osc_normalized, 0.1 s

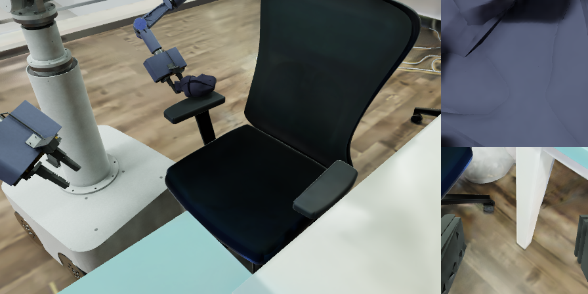R 374 -299 875, 63 34 -70, 48 -88 1, 41. L 75 342 667, 72 -7 -69, -10 -100 -1, 41. Camera 906 -510 1353, -46 62 -64, 80 60 0

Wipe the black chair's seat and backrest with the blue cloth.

[0.000, 0.000, 0.000, 0.000, 0.000, 0.000, 0.00, 0.001, 0.000, -0.007, 0.000, 0.000, 0.000, 0.27]
